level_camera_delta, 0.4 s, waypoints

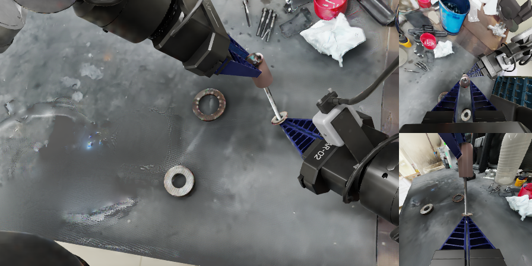R -36 673 208, -73 35 59, 66 15 73, 5. L -69 563 255, 61 78 -11, 33 -38 -86, 25. Camera 717, -22 93 28, 97 23 0

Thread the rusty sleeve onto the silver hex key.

R500500500500500500495 L512561476500501500489
